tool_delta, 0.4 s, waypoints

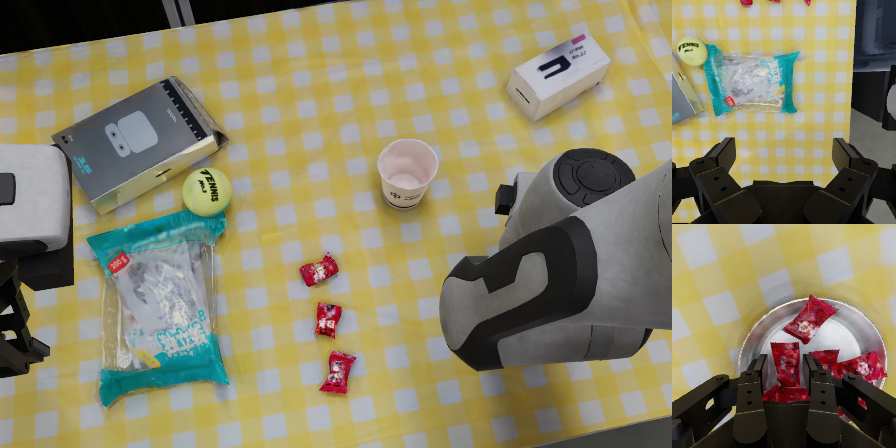R 215 853 275, 0 100 0, 99 0 -14, 33. L -248 559 181, 2 100 2, 16 1 -99, 85. Camera 880, 0 91 41, 100 0 0

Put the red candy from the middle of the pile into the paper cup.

R502499501500500500501
